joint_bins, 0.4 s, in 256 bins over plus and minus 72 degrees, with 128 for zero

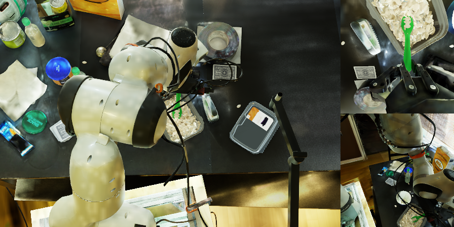R joints -21 26 -12 -130 13 155 -26, 439 -297 84, 0 0 -100, 29 96 0, 23. Camera -74 -152 1450, 29 -6 -96, -22 -98 0

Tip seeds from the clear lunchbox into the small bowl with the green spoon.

130 130 126 135 124 116 132 0
